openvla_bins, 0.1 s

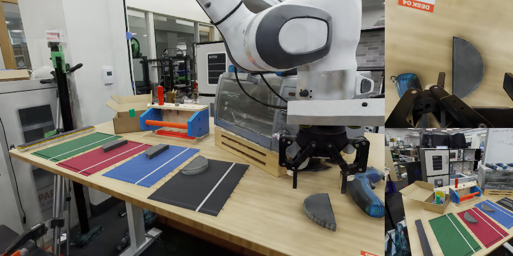R 236 112 461, 7 97 25, -93 -3 36, 72. Camera 305, -5 -96 -28

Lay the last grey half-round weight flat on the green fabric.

128 128 128 128 128 128 217
